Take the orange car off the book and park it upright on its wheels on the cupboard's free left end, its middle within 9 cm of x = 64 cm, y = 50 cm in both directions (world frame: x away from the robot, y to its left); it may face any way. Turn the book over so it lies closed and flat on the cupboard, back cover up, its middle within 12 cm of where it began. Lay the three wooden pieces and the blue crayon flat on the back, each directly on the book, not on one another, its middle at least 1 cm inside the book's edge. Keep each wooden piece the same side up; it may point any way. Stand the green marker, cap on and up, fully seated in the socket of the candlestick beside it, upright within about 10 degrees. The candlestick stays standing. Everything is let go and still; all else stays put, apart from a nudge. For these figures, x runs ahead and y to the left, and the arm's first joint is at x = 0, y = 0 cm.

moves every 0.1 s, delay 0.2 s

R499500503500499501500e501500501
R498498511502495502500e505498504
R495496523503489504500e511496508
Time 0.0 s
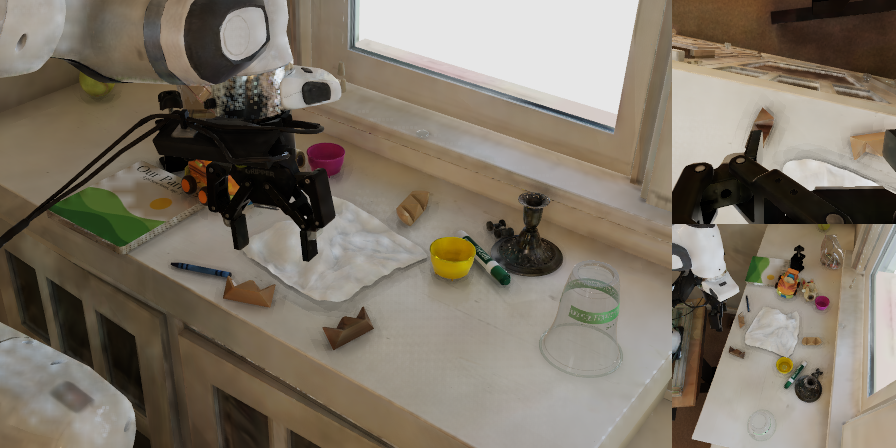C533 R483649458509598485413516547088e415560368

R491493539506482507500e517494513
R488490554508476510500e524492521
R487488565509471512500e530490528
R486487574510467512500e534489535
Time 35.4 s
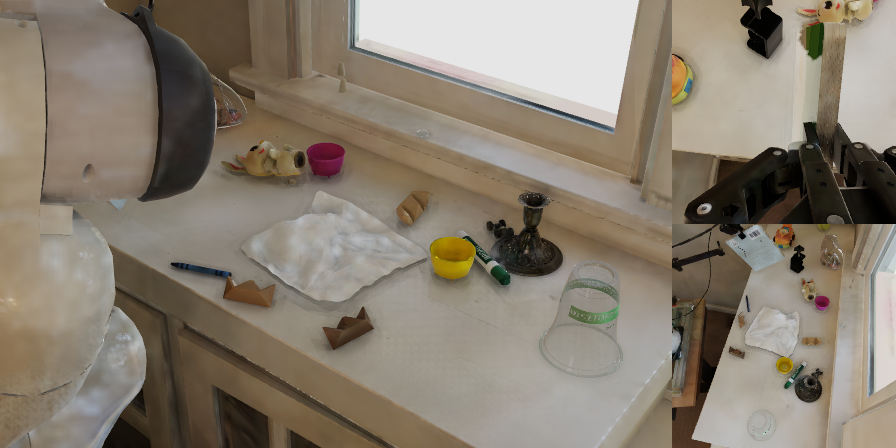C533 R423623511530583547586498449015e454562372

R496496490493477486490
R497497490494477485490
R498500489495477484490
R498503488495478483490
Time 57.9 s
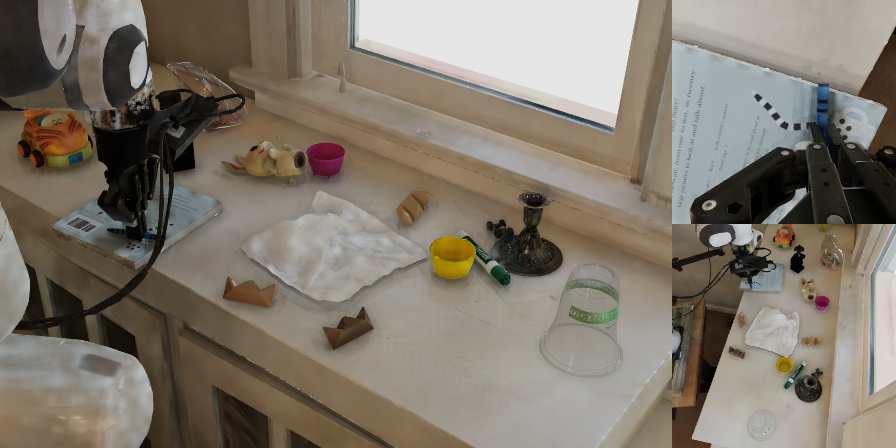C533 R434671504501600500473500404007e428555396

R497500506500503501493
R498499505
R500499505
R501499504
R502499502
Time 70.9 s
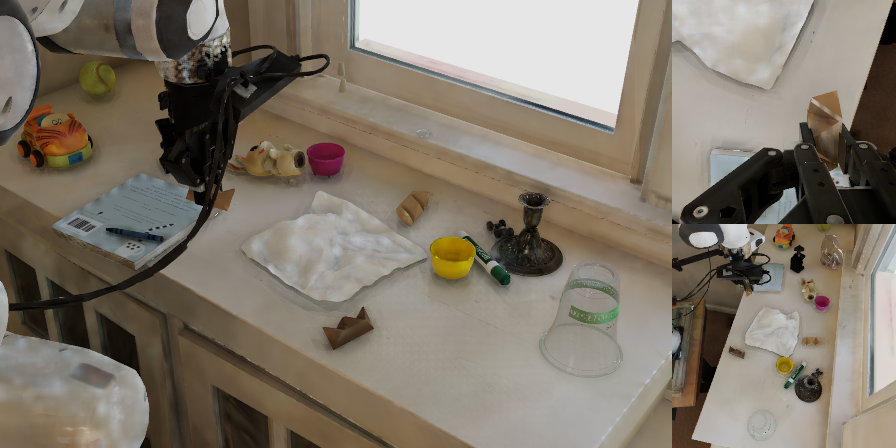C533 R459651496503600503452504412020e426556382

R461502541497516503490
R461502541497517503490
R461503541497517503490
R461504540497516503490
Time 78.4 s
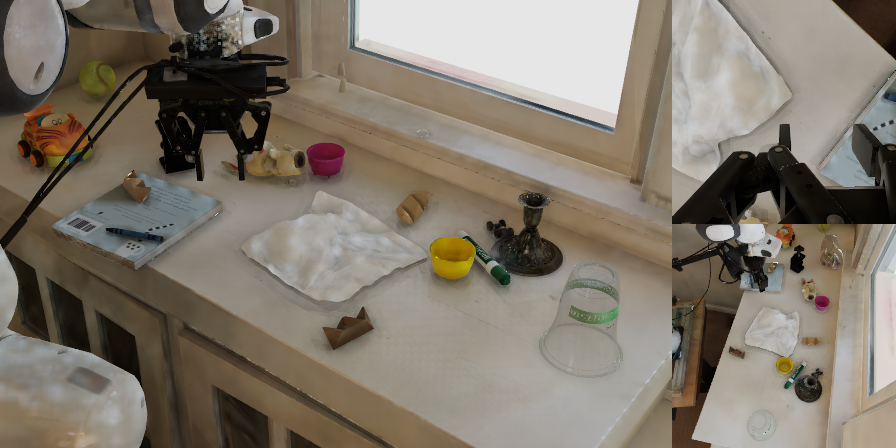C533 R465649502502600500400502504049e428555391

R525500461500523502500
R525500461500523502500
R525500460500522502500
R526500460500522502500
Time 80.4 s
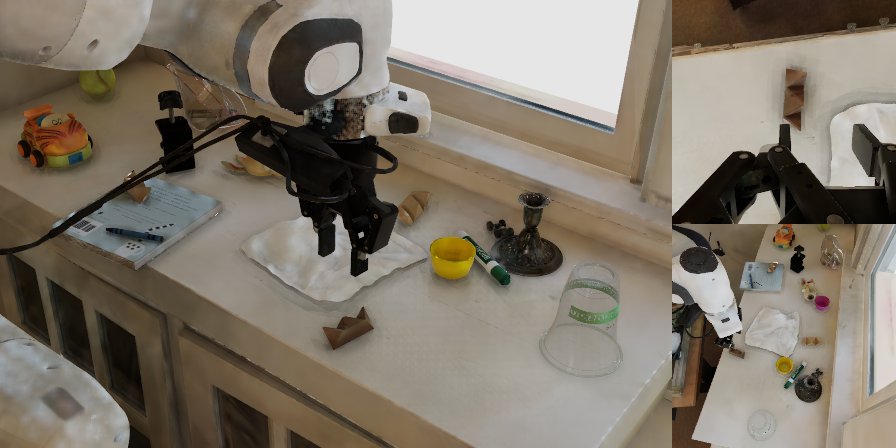C533 R502653461499600499431500573049e422557378

R507505493500507499500
R506504495500506499500
R504503497500505499500
R503503499501504499500
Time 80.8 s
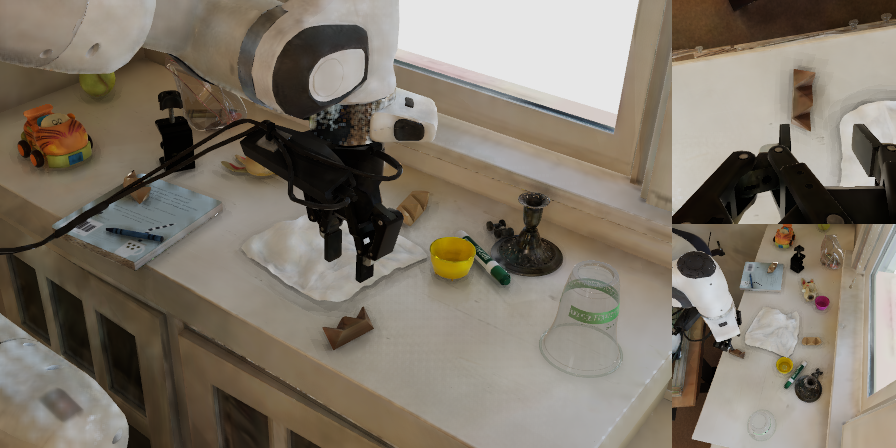C533 R504653460499600499434500575049e422557378

R502503500501504499500
R502503499501504499500
R501502499500503500500
hold
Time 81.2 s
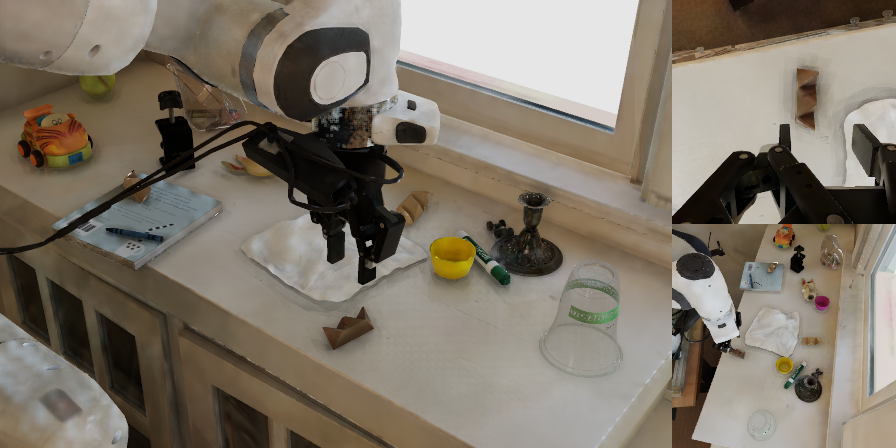C533 R504654459499600500436500576049e422557378

hold
hold
hold
hold
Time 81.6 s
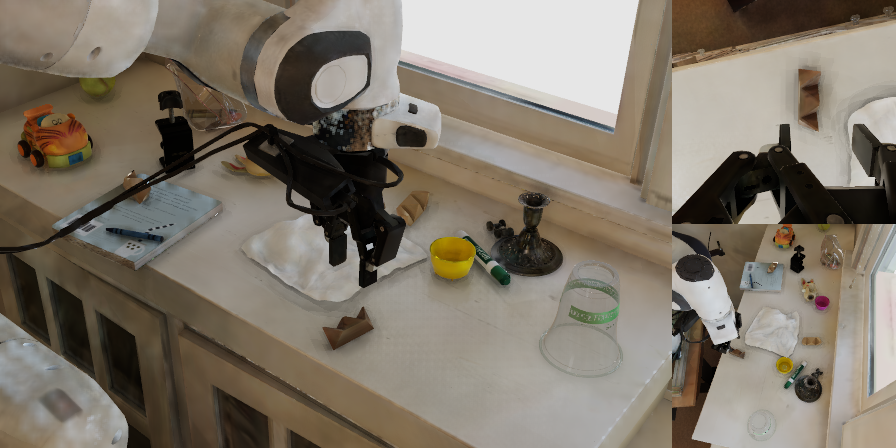C533 R505654459500600500437500578049e422557377

R499505501
R499510501
R498523501500498500500
R498533500
R498528501
R499529501500497500500
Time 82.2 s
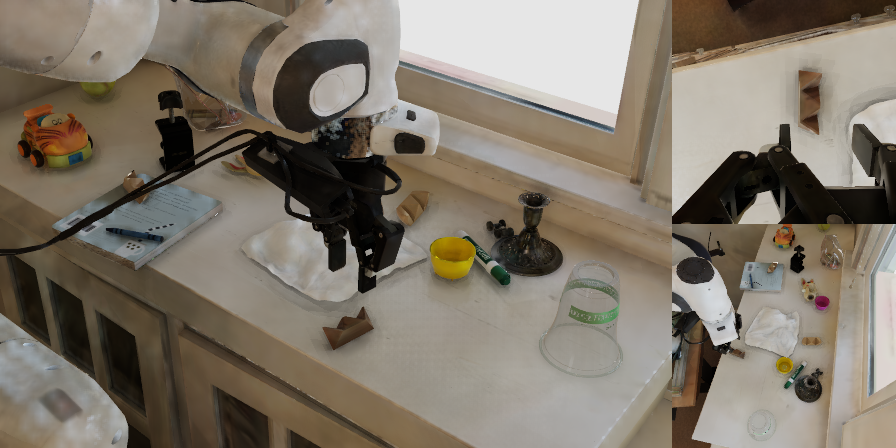C533 R504657459500600500437500578049e422556378

R500526501
R500521501
R501520501
R501517501
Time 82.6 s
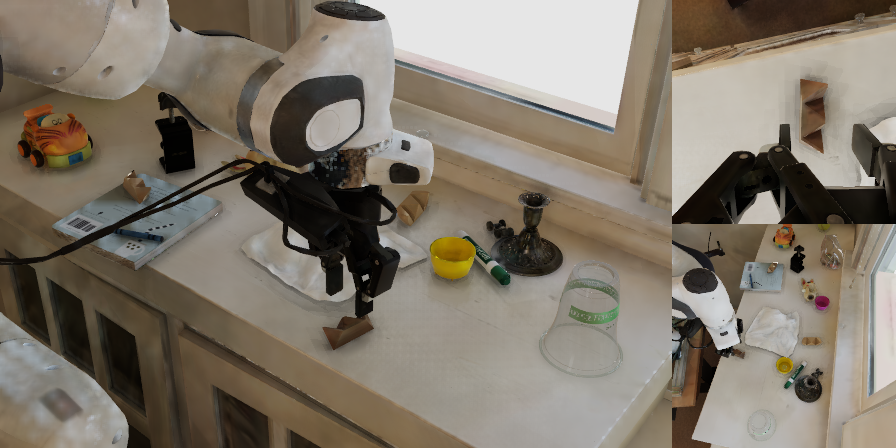C533 R504665459501600500437500578049e424556380

R502516501
R501515501
R501512501
R501511501
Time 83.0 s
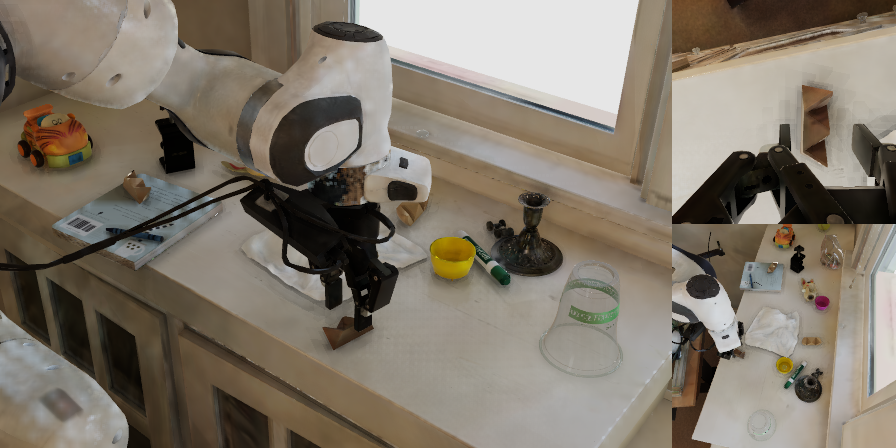C533 R504670459501600500437500578049e425556381

R502511501
R502511501
R501510501
R501508501
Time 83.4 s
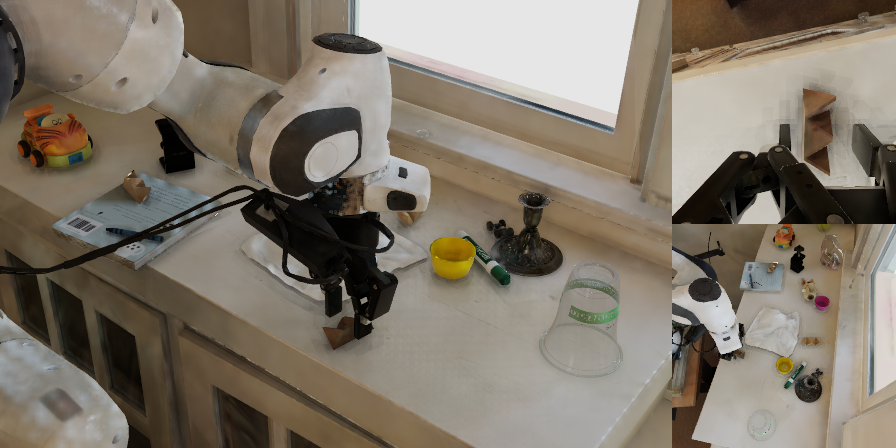C533 R504673459501600500437500577049e426556382

R501505501
R501503501
R501503501
R501502501
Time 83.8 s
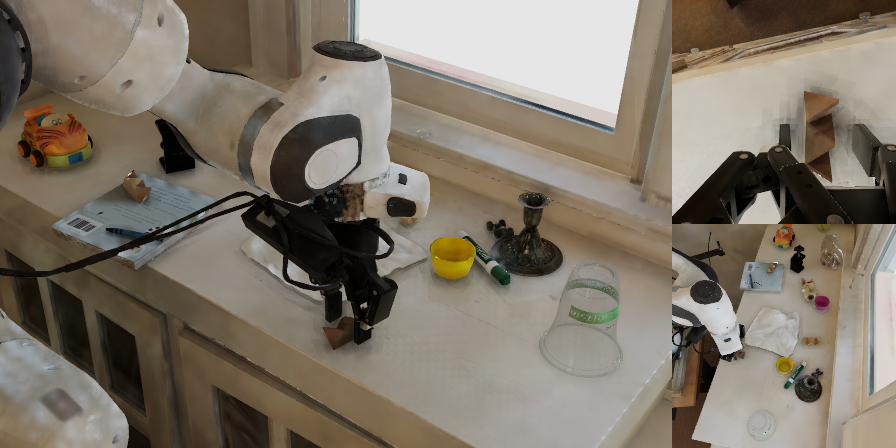C533 R503675459501600500437500577049e427556383

R501502500
R501502500
hold
hold
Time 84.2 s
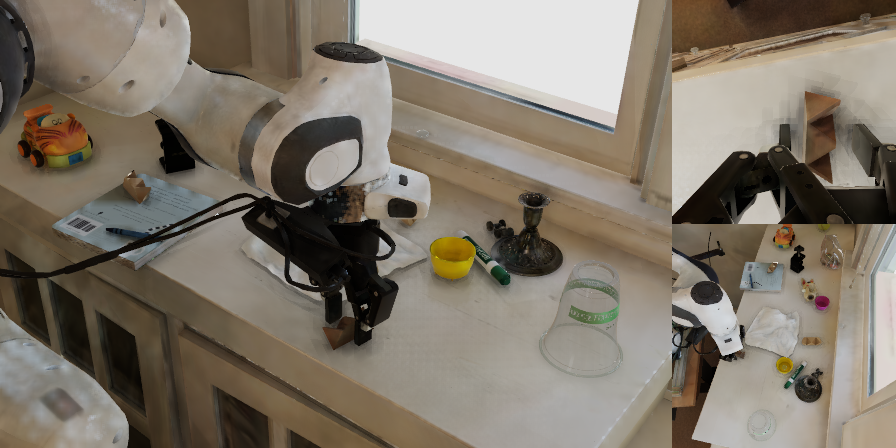C533 R504675459500600500436500577049e427556384

hold
hold
R500499501
hold
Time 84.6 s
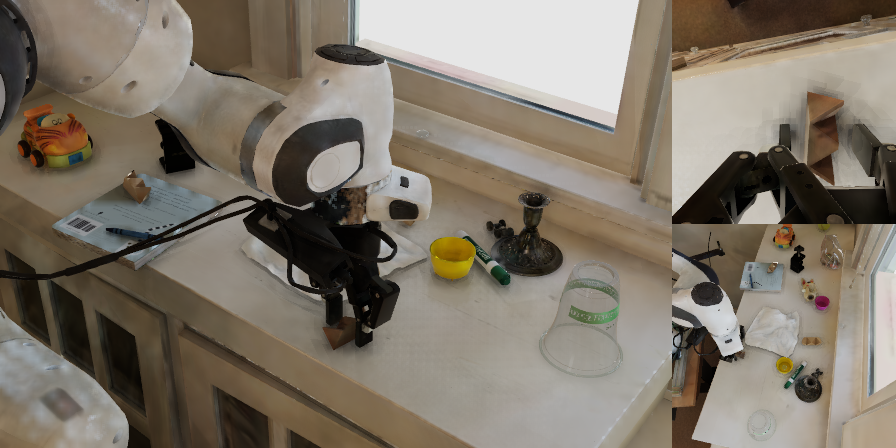C533 R504676459500600500435500576049e428555384

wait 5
R500499501500500501460
R500499501500500501460
R500500500500500501460
R499500500499500501463
R499501499499500501472
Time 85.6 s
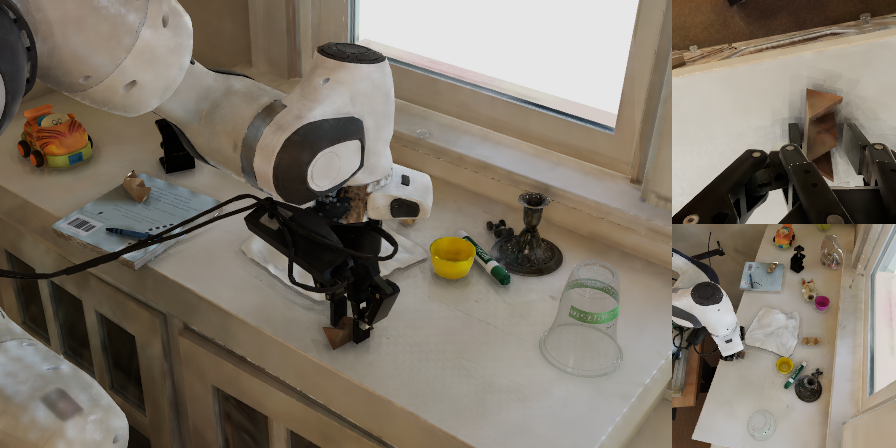C533 R504675459500600501435500576032e428555384

R499501499499500501479
R498501499499500501479
R498501499499500501479
R498500499
R498500499
R498501499
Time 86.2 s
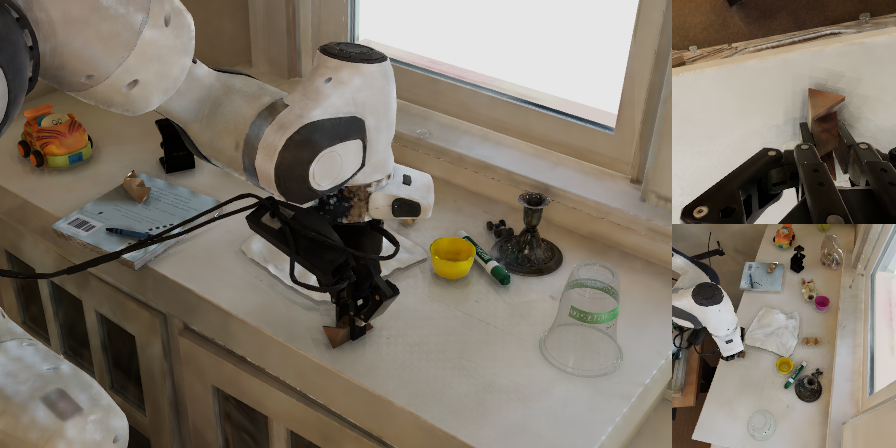C533 R504675459500600500435500576020e428555384

hold
R499494499
R499488499
R498473501
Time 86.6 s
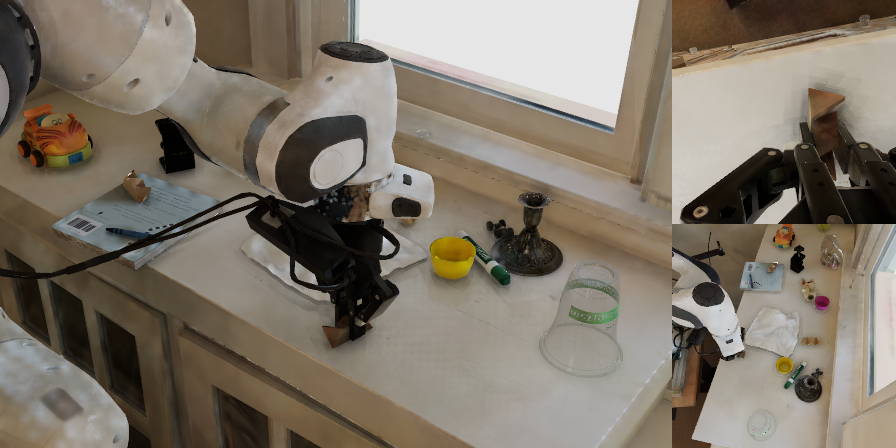C533 R504675459499600500435500576020e428555384

R498459503
R490452508502497498490
R482450512502495498490
R473456517502493498490
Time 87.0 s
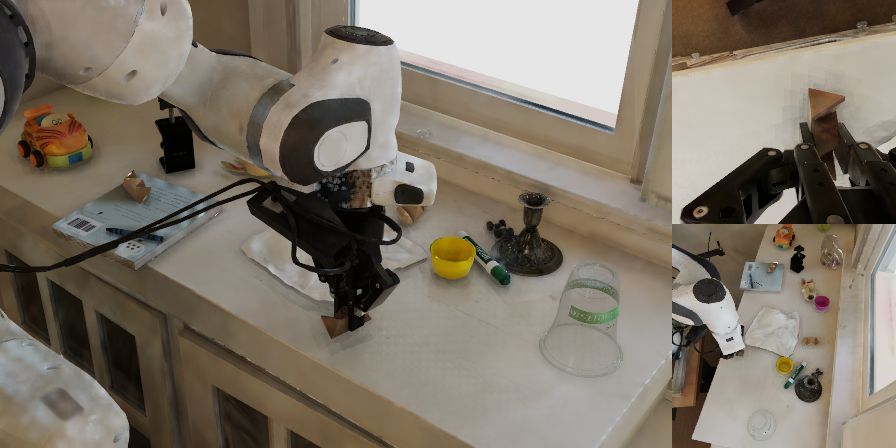C533 R504670459498600498435500576020e427556383

R468462520502491498490
R465468522501491498490
R464473522501490498490
R464479523501490498490
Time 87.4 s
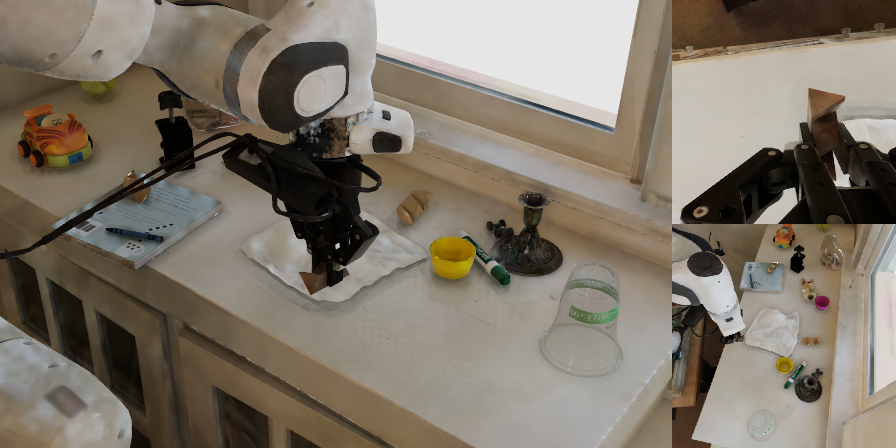C533 R496658465498600499429499571020e423556378

R463483523501490498490
R463488524501490498490
R463491524501490497490
R463493525501489497490
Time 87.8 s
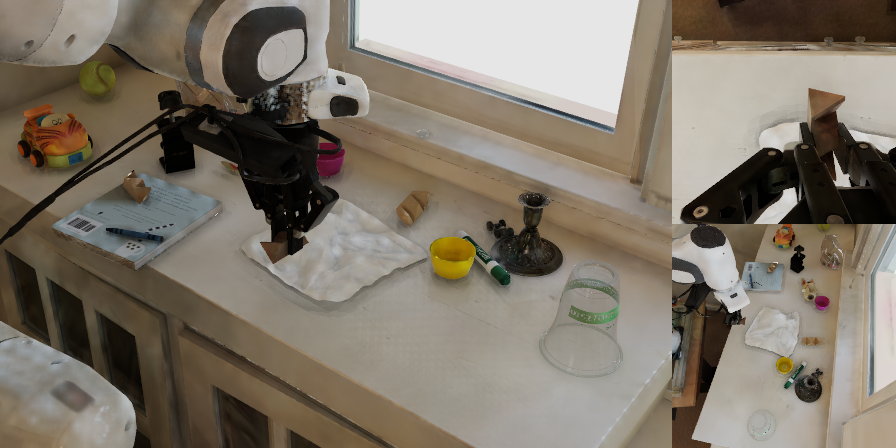C533 R484653472497600499421499562020e421557376

R463494525501489498490
R463495525501490498490
R464495526501490498490
R464496527501490498490
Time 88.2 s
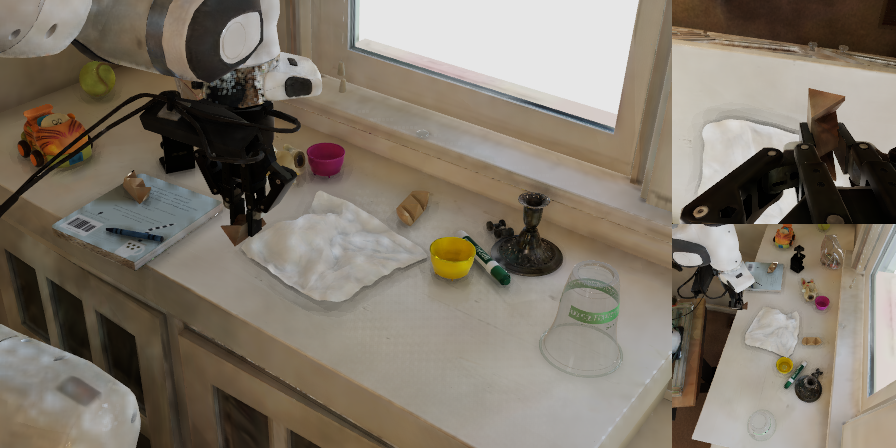C533 R471652480498600499414499552020e421557376

R465497528501490498490
R465498529501489499490
R465498531501489499490
R465498532501489499490
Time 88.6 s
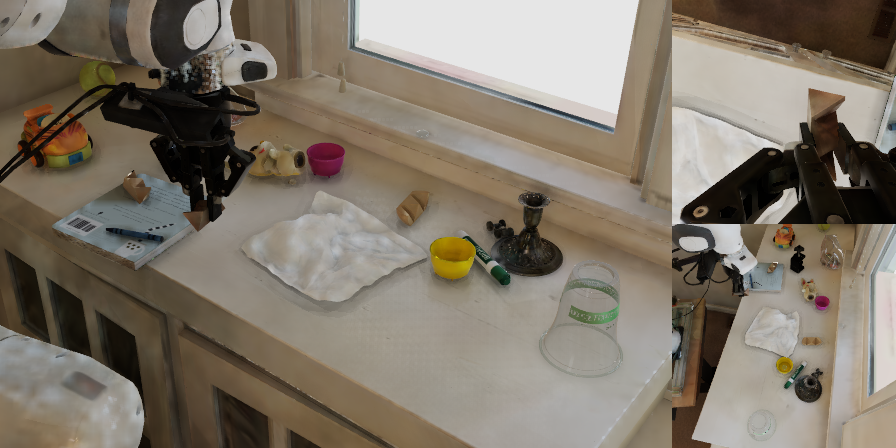C533 R459651487498600499409499541020e421557377

R466498532501489498490
R465499533501489498490
R465499533501489499490
R465500534502490499490
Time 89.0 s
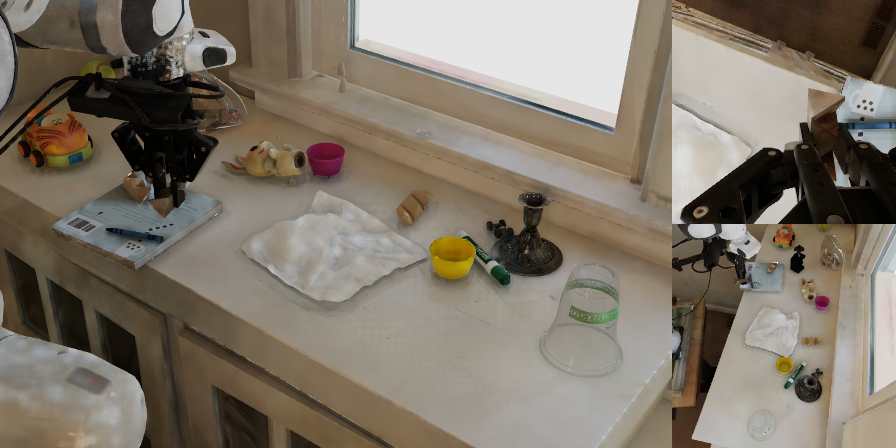C533 R446651495499600499405499530020e422556381

R465501534502490499490
R466504535502489499490
R465507535502489499490
R466512536503489499490
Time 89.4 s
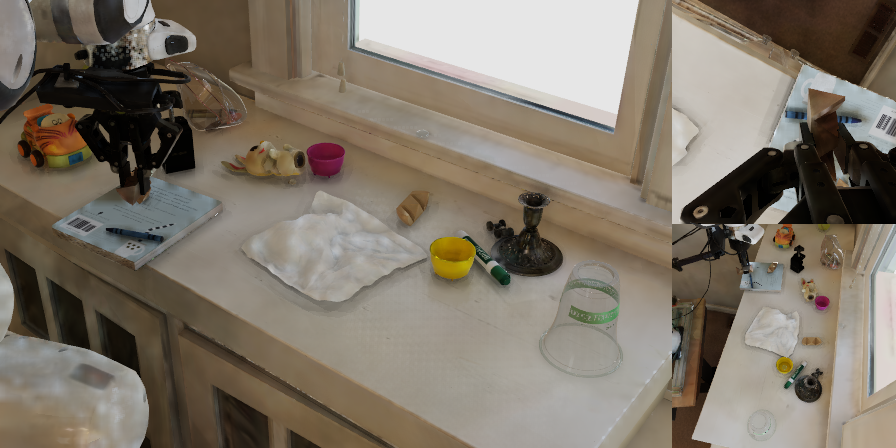C533 R434651502499600498402499518020e424555388

R467516536503490499490
R470520535503491499490
R474521533503491498490
R485516526503494498490
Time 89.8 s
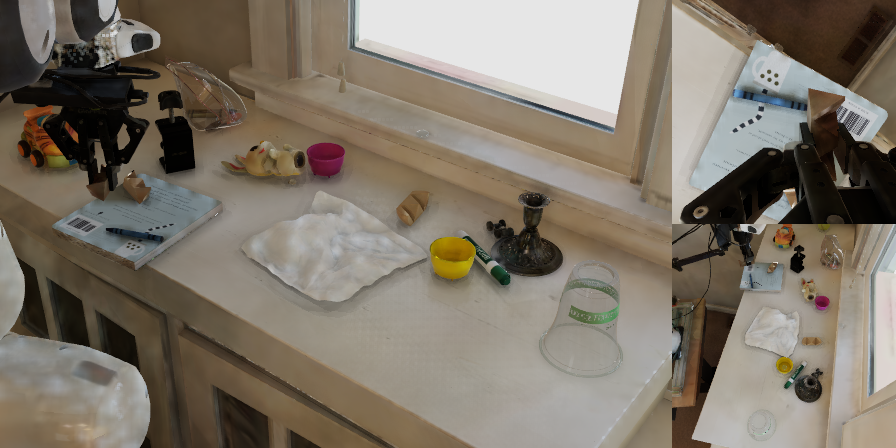C533 R422655510498600497400498507020e425556396

R494517521504496497490
R500518517504497497490
R503516514504498497490
R504516511504498497490
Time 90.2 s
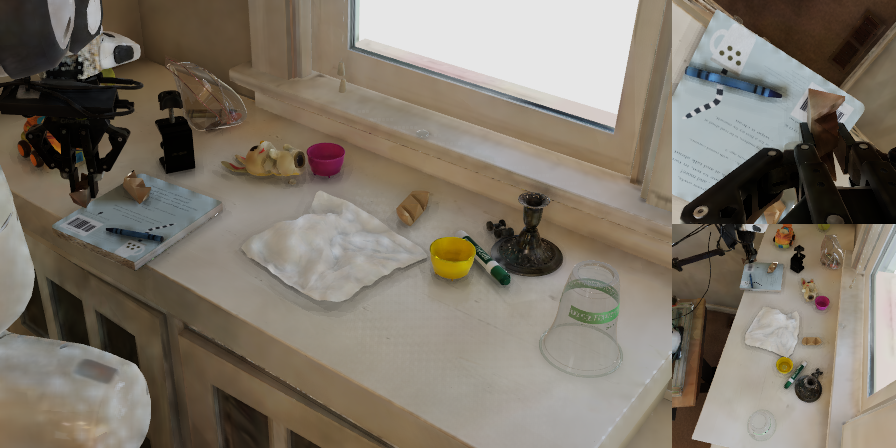C533 R415661514497600496400497501020e426556403

R505514509504499496490
R505512508504499496490
R505511507504499496490
R505511506505500496490
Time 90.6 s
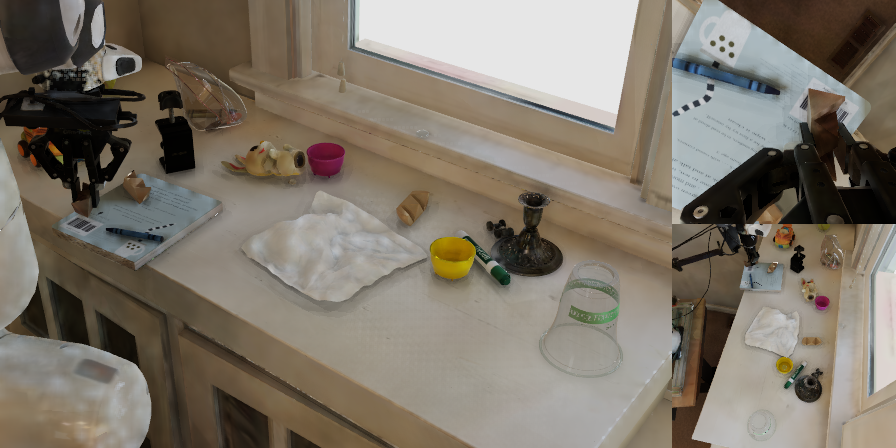C533 R414666516496600496400496500020e426557407

R506508505505500496490
R506507504505500496490
R506506504504500496490
R506506504504500496490
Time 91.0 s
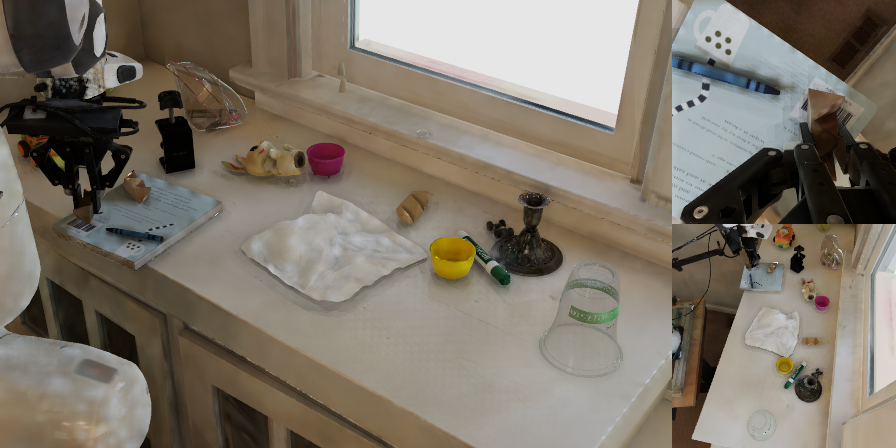C533 R414669517496600496400496500020e427557408

R506507505504500496490
R505506505505500496490
R505504505505500496490
R505502505505500496490
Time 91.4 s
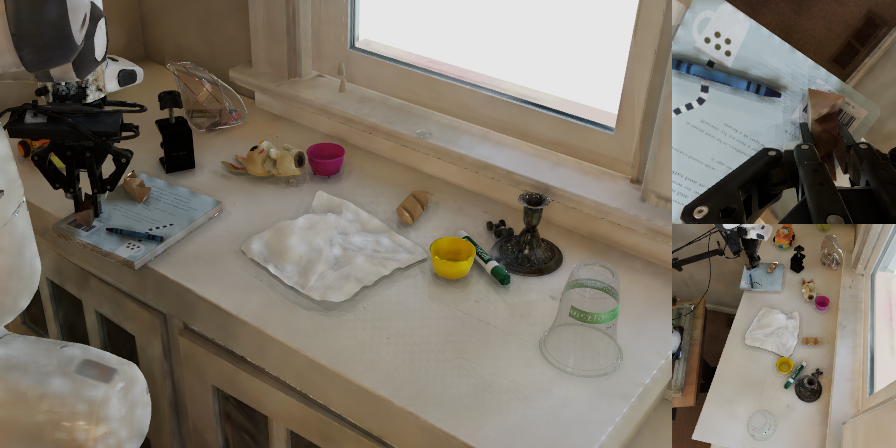C533 R414670516496600496400496500020e427557409

R505501504504500496490
R506501504504500496490
R506501504504500496490
R505501503504501497490
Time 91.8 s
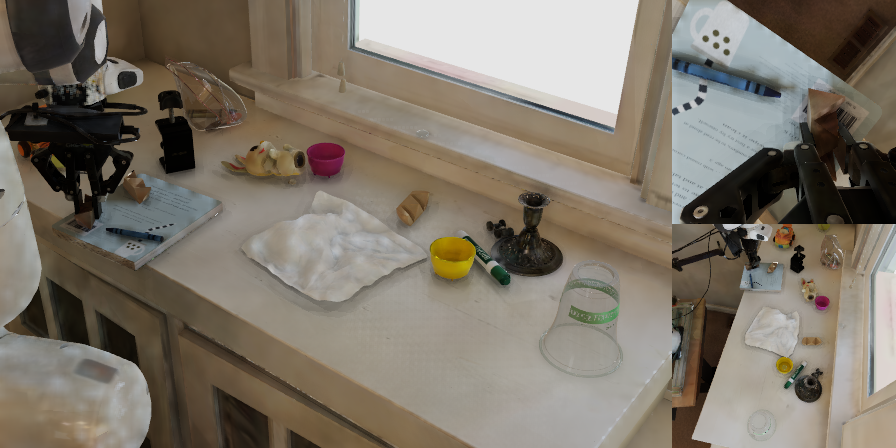C533 R414671517497600496400497499020e427557409

R503500501503502498490
R503499499
R503497498
R503497498
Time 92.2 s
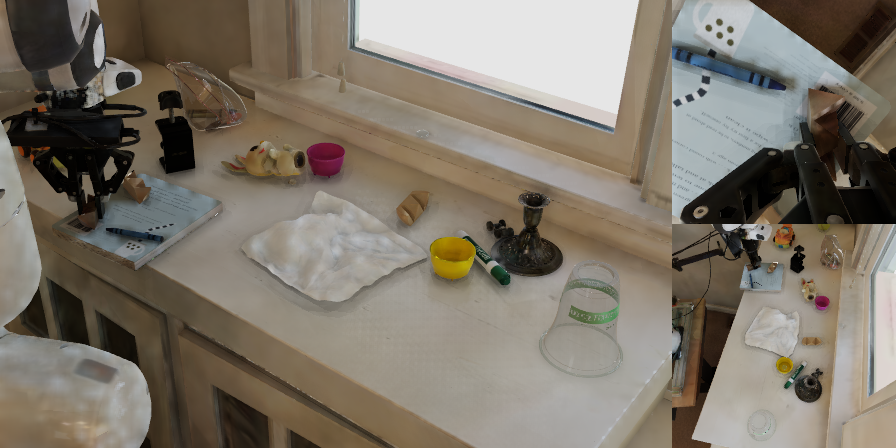C533 R415671518499600499400499499020e427557409

R502497499
R501498499
hold
hold
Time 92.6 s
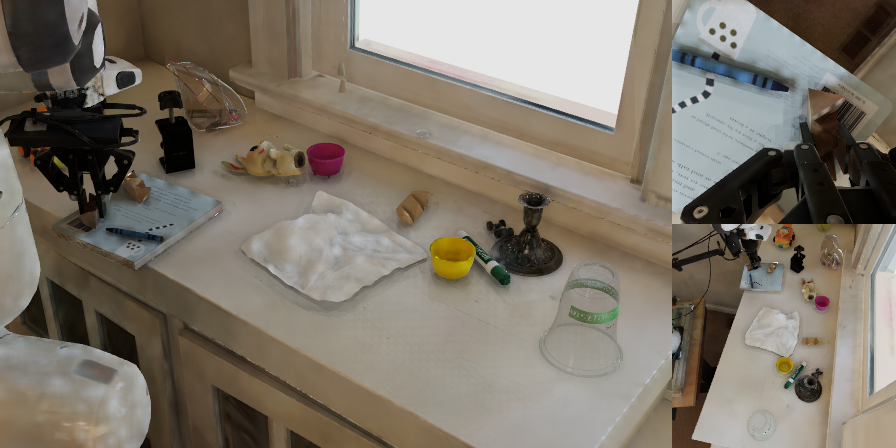C533 R416671518500600500400500500020e426557408

hold
hold
R500501501499500500518
R500501501499500500518
R500501501499500500518
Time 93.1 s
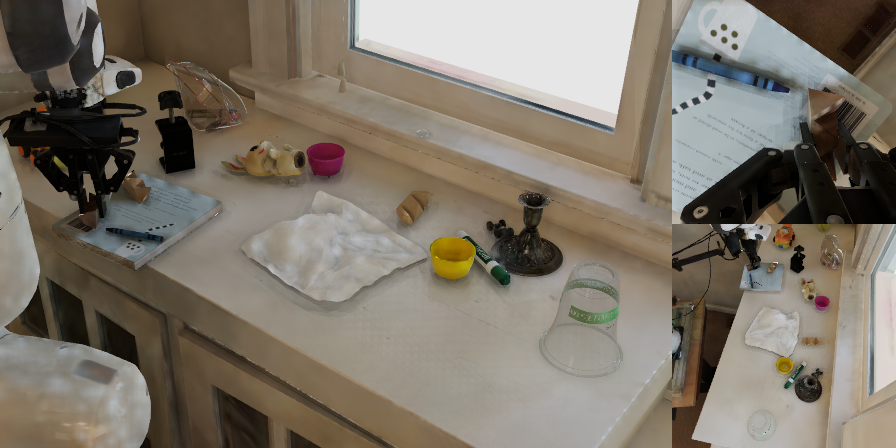C533 R416671517500600500400500500020e426557408

R499501501499500500510
R499501501
hold
hold
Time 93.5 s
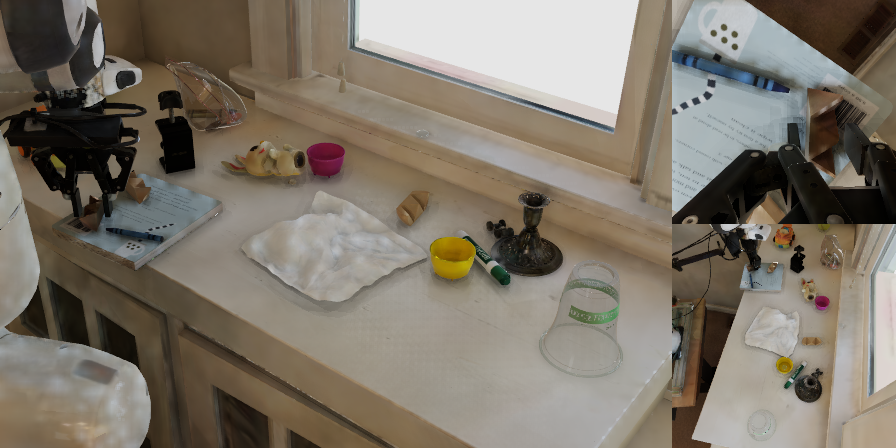C533 R416671517500600500400500500038e426557408

hold
hold
hold
hold
hold
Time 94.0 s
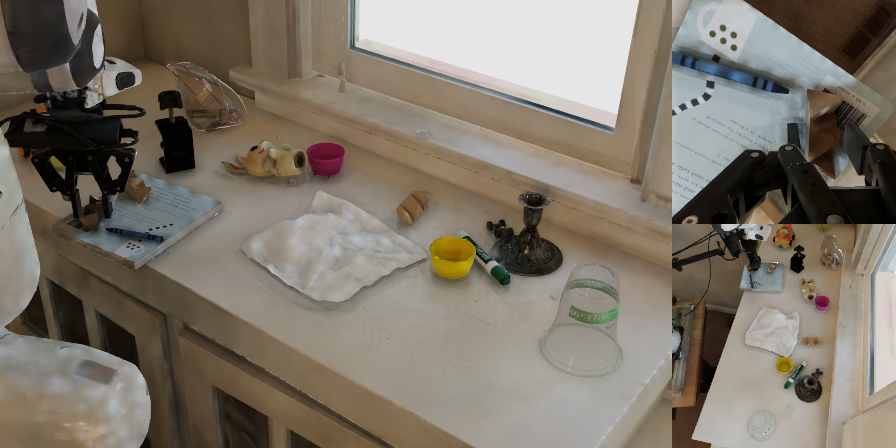C533 R416671517500600500400500500038e426557408

R500493500
R500487500
R501473500
R502461499
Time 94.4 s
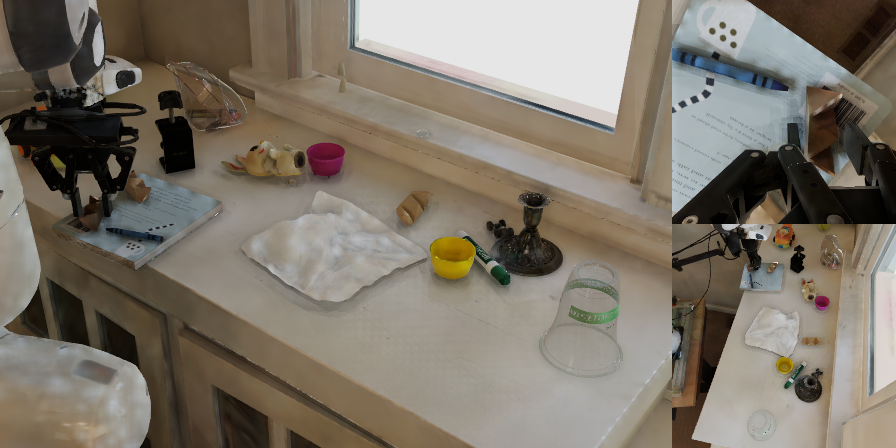C533 R416670518500600499400500500038e426557408

R511457498501501500500
R520457498501502500500
R530464497501504501507
R537470498501504501507
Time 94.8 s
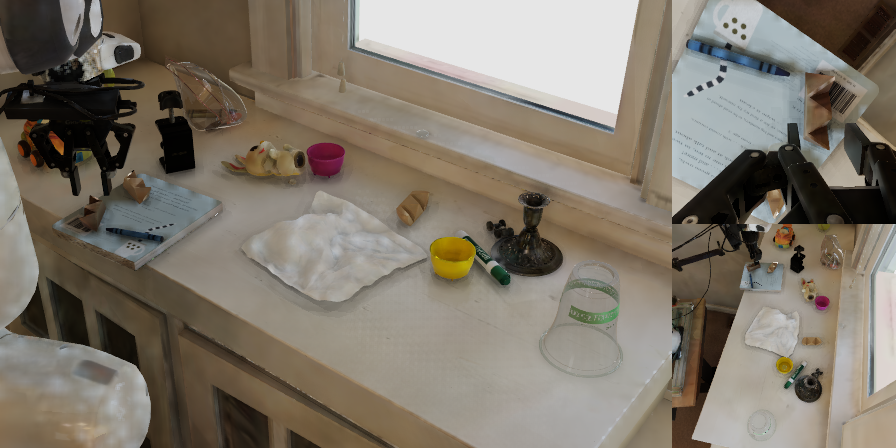C533 R417661519501600499400501501038e426557406

R541477498501504502509
R543480499500504502500
R544485499500504502500
R544488500500504502500
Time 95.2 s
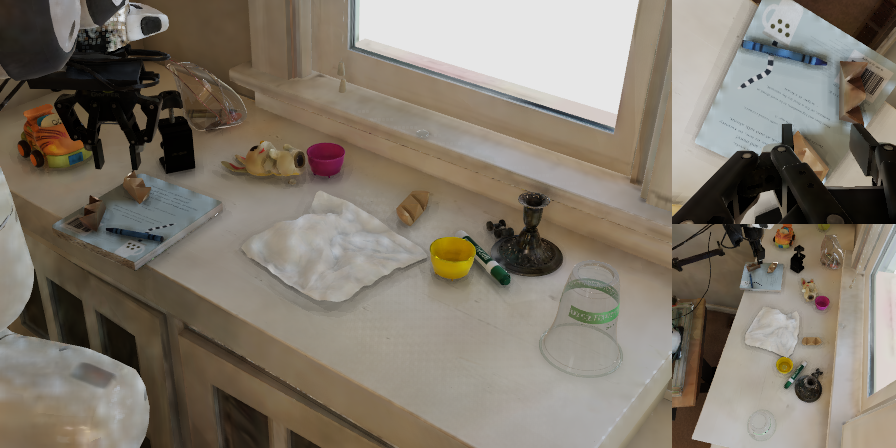C533 R428653520501600499400502508048e427556403

R544492501501503502500
R544495502501503502500
R544498502500503501500
R545500503500503501500
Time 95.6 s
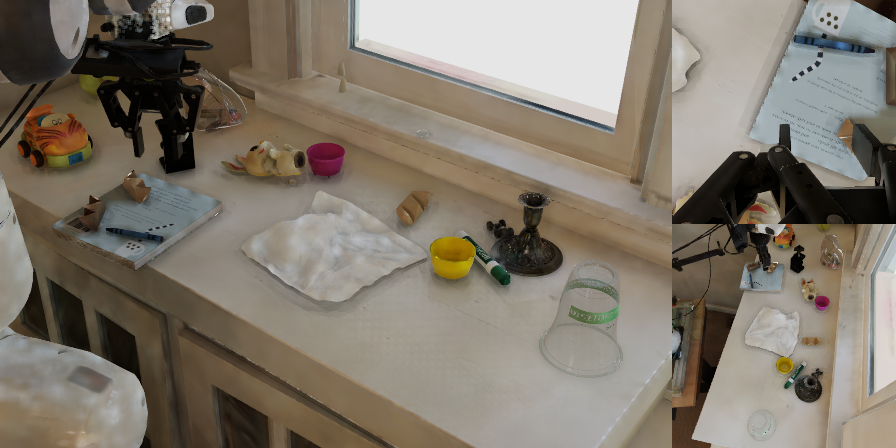C533 R442649520501600500401501516049e429556403

R545501505500503501500
R545502505500503502500
R546501505500503502500
R546501505500503501500
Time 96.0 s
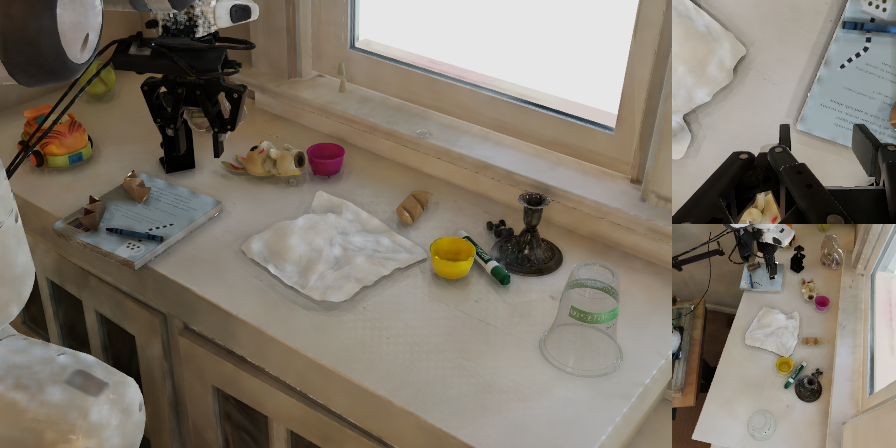C533 R456649520501600500403501523049e431557405

R546500506500503501500
R546501506500503501500
R546501506500503501500
R546501506500503501500
